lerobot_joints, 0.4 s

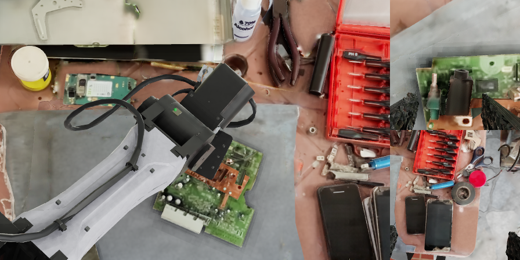R joints -14 76 99 -85 -6 -11, 267 -357 305, 46 -1 -89, -3 -100 0, 94. L joints -42 125 96 -45 -3 -14, 360 -8 34, 23 -15 -96, -47 -88 2, 54. Camera 129 60 872, 29 -8 -95, -2 -100 8
{"right_j1.pos": -14.1, "right_j2.pos": 76.1, "right_j3.pos": 98.7, "right_j4.pos": -85.4, "right_j5.pos": -5.6, "right_j6.pos": -11.3, "right_grip.pos": 100, "left_j1.pos": -42.3, "left_j2.pos": 124.8, "left_j3.pos": 96.1, "left_j4.pos": -45.5, "left_j5.pos": -2.6, "left_j6.pos": -14.3, "left_grip.pos": 58}

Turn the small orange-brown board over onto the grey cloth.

{"right_j1.pos": -14.1, "right_j2.pos": 76.1, "right_j3.pos": 98.7, "right_j4.pos": -85.4, "right_j5.pos": -5.6, "right_j6.pos": -11.3, "right_grip.pos": 100, "left_j1.pos": -42.1, "left_j2.pos": 124.8, "left_j3.pos": 95.1, "left_j4.pos": -45.0, "left_j5.pos": -2.7, "left_j6.pos": -13.8, "left_grip.pos": 57}
